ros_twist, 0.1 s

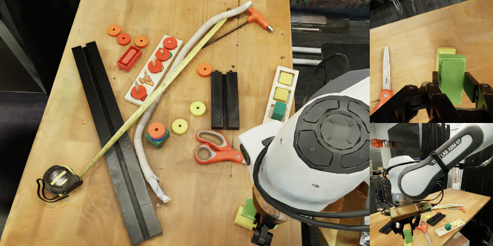R 454 326 95, -3 -1 -100, 30 95 -2, 32. Camera 574 450 685, 5 -44 -90, -100 -8 -1

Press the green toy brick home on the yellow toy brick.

twist: {linear: {x: 0.000, y: 0.000, z: 0.000}, angular: {x: 0.00, y: 0.00, z: 0.00}}
gripper: {position: 0.000}
